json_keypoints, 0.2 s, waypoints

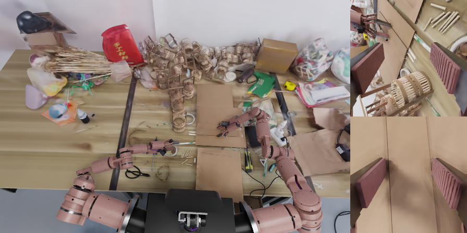R 578 -214 27, 6 48 -87, 100 -10 1, 54. L 410 79 135, 38 -75 -55, -25 49 -84, 54. Camera -119 39 1267, 55 4 -84, 5 -100 -1
{"right": {"points": [570.7, -271.5, 131.9, 540.9, -210.1, 26.5, 614.4, -217.2, 27.5]}, "left": {"points": [365.0, 169.0, 200.7, 400.7, 97.4, 103.8, 419.5, 61.3, 165.9]}}

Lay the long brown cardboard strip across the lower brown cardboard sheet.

{"right": {"points": [570.4, -271.4, 130.3, 561.4, -212.1, 25.2, 593.3, -215.1, 25.6]}, "left": {"points": [363.2, 168.4, 198.6, 398.5, 97.5, 101.0, 417.8, 60.8, 163.5]}}
